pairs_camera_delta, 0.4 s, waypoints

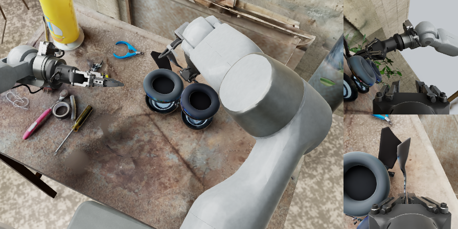R 60 -109 1053, -5 18 98, 74 -66 16, 8. L -142 -78 909, 95 20 -25, -27 10 -96, 38. Camera 960, 0 -44 -90

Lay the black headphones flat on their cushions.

R: position x=-31 y=+20 z=-42 rotation rx=+5.1 ry=-19.7 rz=+16.2 grip=-8 | L: position x=+0 y=-1 z=+0 grip=+1
